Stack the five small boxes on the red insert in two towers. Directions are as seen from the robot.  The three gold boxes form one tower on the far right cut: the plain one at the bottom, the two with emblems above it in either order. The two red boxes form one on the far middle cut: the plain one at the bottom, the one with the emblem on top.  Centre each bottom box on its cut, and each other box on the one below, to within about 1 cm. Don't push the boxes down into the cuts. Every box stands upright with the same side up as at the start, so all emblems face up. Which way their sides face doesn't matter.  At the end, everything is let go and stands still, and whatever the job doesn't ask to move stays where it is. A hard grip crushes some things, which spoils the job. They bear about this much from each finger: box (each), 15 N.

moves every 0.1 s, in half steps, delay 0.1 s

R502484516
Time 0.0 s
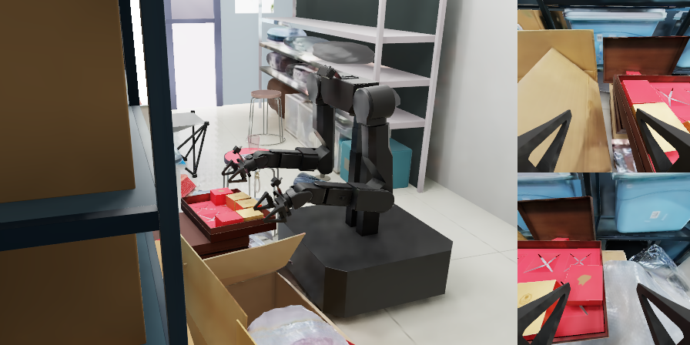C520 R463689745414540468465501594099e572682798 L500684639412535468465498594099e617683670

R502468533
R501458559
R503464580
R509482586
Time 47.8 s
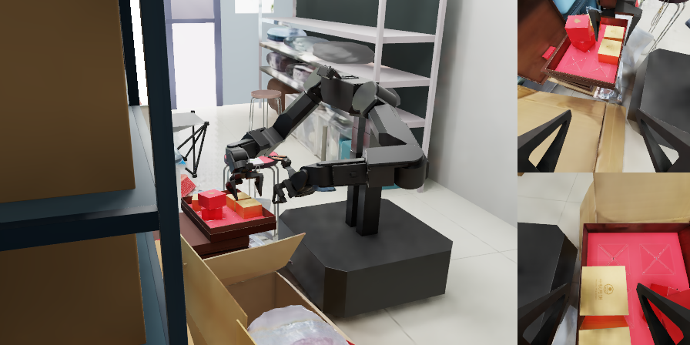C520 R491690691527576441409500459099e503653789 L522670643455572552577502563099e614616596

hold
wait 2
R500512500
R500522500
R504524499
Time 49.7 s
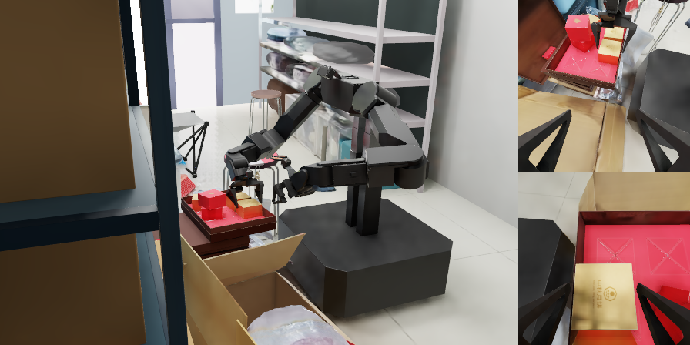C520 R491698690527577442409500458094e505655787 L522670643455572552577502563099e614616596

R500500500500500500488
hold
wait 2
R496486501
R493470500
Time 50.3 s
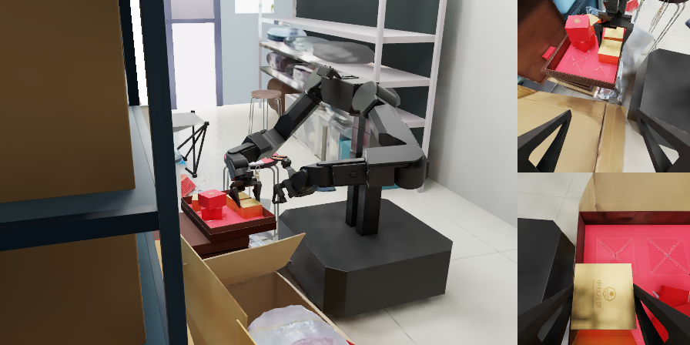C520 R491698691527577442409500458079e505655787 L522670643455572552577502563099e614616596

R492440499
R488418501
R487406500493496508500
R482412503494496509500
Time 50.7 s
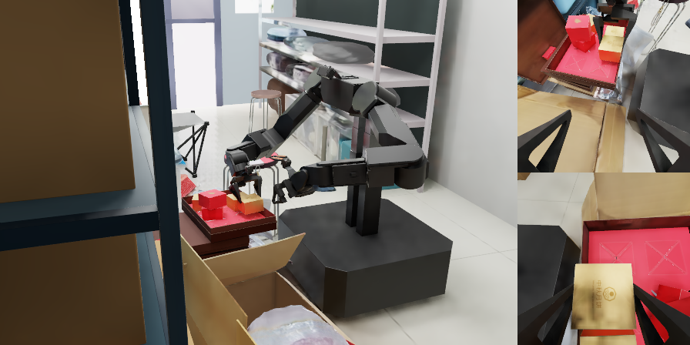C520 R491688690529576442409504459080e504654788 L522670643455572552577502563099e614616596

R486444505498498507500
R490468503498498507500
R495480504499498506500
R495482504
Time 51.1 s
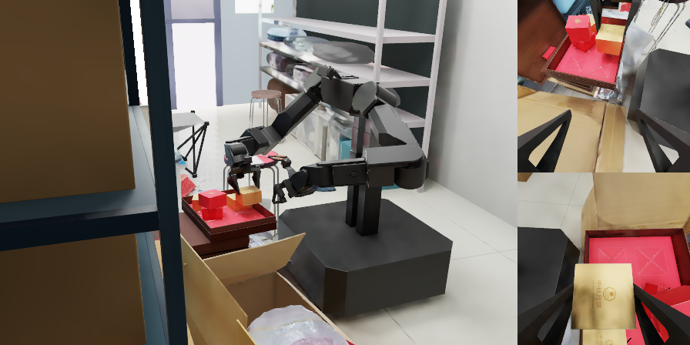C520 R490684691528576442409503459080e502651789 L522670643455572552577502563099e614616596

R495482504498498504500
R495482504
R492484503
R494486499
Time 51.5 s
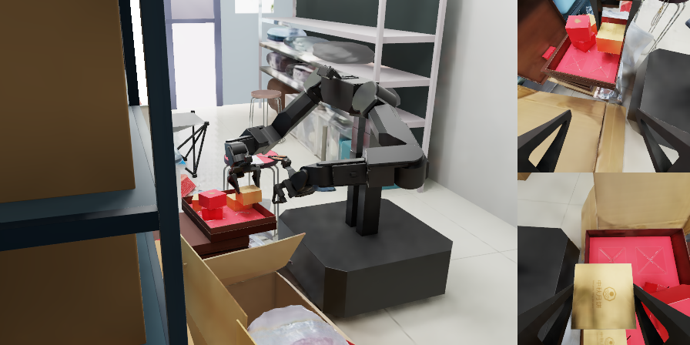C520 R490683691528576442409502459080e501651790 L522670643455572552577502563099e614616596

R499494498
hold
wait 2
R494478505
R487456510500504500500
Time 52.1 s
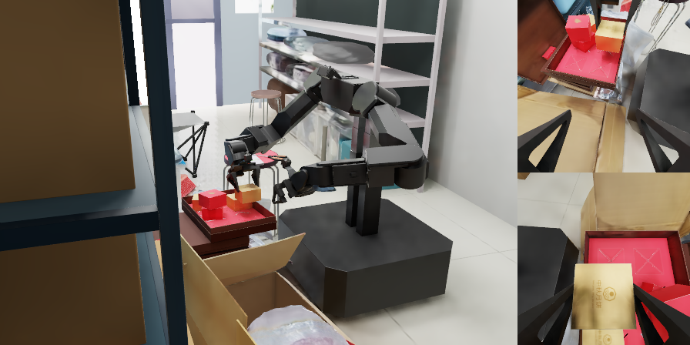C520 R490681691529576442409502458080e500649791 L522670643455572552577502563099e614616596

R456436521500514503500
R437428529500522503500
R426448535500526503500
R428462534497524502500
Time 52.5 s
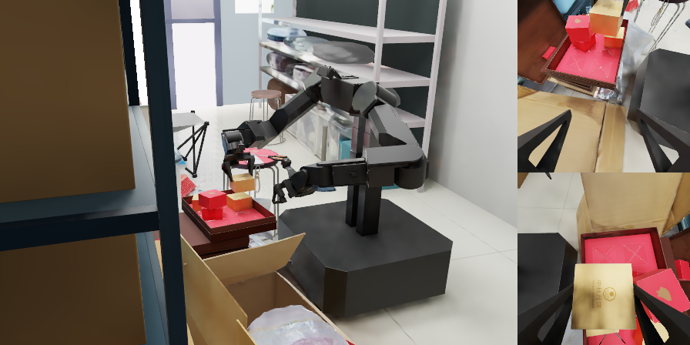C520 R480669697520577439404502471080e498644795 L522670643455572552577502563099e614616596

R438476531499522498500
R434486532500526497500
R425490533502528499500
R422500536502528499500
